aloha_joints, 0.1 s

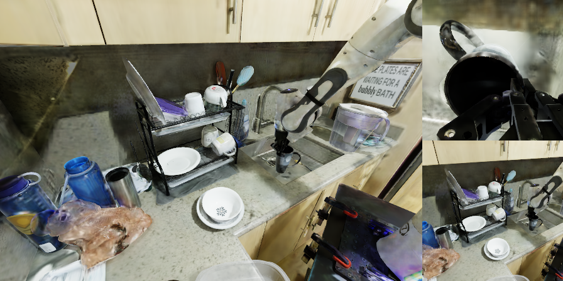R joints -27 21 1 -131 -17 152 6, 473 -250 214, -4 -13 -99, 30 94 -14, 5. Camera 277 528 725, 57 -64 -51, -75 -66 -1
[-0.476, 0.363, 0.015, -2.284, -0.302, 2.656, 0.106, 0.06]

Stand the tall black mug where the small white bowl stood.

[-0.508, 0.143, 0.060, -2.328, -0.195, 2.481, -0.013, 0.00]
